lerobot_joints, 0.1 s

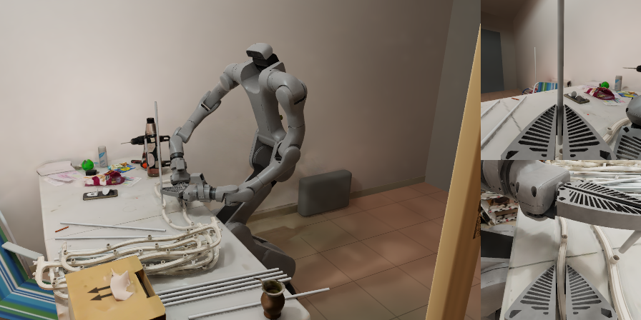R joints -92 -61 -17 -106 17 -7 40, 197 -150 19, 23 66 -71, 94 -33 0, 15. L joints 87 -5 15 -71 12 -32 -29, 300 -150 114, 67 -74 -4, -75 -67 0, 9. Base. Camera 1039 1577 941, -53 -78 -34, -83 56 0
{"right_j1.pos": -91.6, "right_j2.pos": -60.8, "right_j3.pos": -17.2, "right_j4.pos": -106.0, "right_j5.pos": 17.0, "right_j6.pos": -7.3, "right_j7.pos": 40.2, "right_grip.pos": 12, "left_j1.pos": 87.0, "left_j2.pos": -4.8, "left_j3.pos": 14.5, "left_j4.pos": -70.8, "left_j5.pos": 11.9, "left_j6.pos": -32.0, "left_j7.pos": -28.8, "left_grip.pos": 7, "forward.pos": 0.0, "left.pos": 0.0, "turn_left.pos": 0.0}

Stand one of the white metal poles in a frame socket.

{"right_j1.pos": -91.6, "right_j2.pos": -60.8, "right_j3.pos": -17.2, "right_j4.pos": -106.0, "right_j5.pos": 17.0, "right_j6.pos": -7.3, "right_j7.pos": 40.2, "right_grip.pos": 7, "left_j1.pos": 86.3, "left_j2.pos": -4.6, "left_j3.pos": 14.6, "left_j4.pos": -69.1, "left_j5.pos": 11.7, "left_j6.pos": -33.0, "left_j7.pos": -29.0, "left_grip.pos": 4, "forward.pos": -0.1, "left.pos": 0.1, "turn_left.pos": 0.0}
